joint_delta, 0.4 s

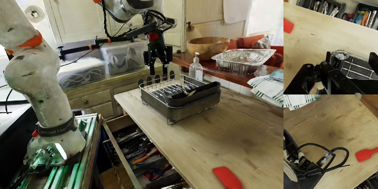R joints 8 -17 13 -141 -15 118 -8, 401 95 276, -2 -30 -95, -60 77 -23, 63. Camera 280 -544 499, 6 90 -44, 99 -11 -9

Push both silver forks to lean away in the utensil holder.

R524640554632373419448492
